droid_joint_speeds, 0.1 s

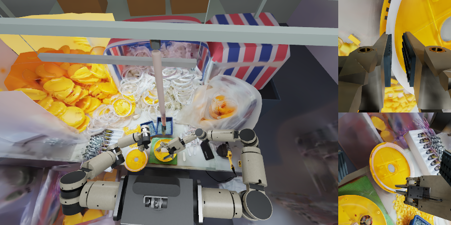R joints -5 82 146 84 -7 30 -149, 246 36 240, -35 78 -52, 51 62 59, 76. L joints -128 -106 154 -79 -41 122 48, 318 199 36, -24 18 -96, -78 55 30, 10. Camera 33 -43 1219, 48 3 -88, 6 -100 0

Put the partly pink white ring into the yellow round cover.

[0.00, 0.00, 0.00, 0.00, 0.00, 0.00, 0.00, 0.00, -0.16, -0.08, -0.11, -0.05, -0.12, 0.19, -0.08, 0.75]
